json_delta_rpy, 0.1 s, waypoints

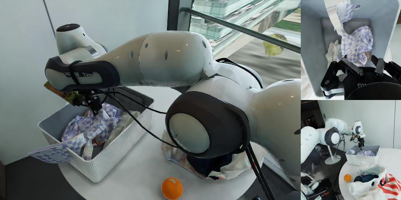R 716 373 158, 6 3 -100, 82 57 6, 88. Camera 77 340 706, 72 -27 -64, -35 -94 0

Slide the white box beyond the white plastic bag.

{"arm": {"position": {"x": -40.3, "y": -33.0, "z": 67.2}, "rotation": {"roll": -0.6, "pitch": 2.0, "yaw": -0.2}}}
